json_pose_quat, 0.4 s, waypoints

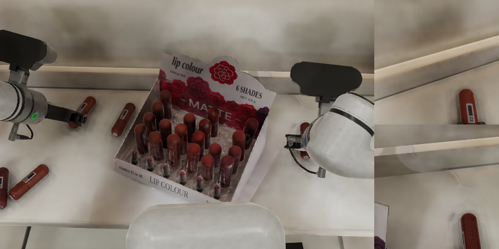R 460 -179 -3, 55 -6 -83, -11 -99 1, 35. L 518 248 -4, 56 -25 -79, -37 -93 4, 21. Camera -105 16 722, 64 2 -77, 4 -100 0
{"right": {"position": [0.460, -0.179, -0.003], "rotation": [0.018, 0.956, -0.051, 0.290], "gripper": 0.035}, "left": {"position": [0.518, 0.248, -0.004], "rotation": [0.078, 0.930, -0.172, 0.314], "gripper": 0.021}}

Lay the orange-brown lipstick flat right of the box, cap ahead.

{"right": {"position": [0.454, -0.170, 0.026], "rotation": [-0.001, 0.955, -0.056, 0.292], "gripper": 0.037}, "left": {"position": [0.509, 0.224, 0.031], "rotation": [0.113, 0.931, -0.156, 0.310], "gripper": 0.010}}
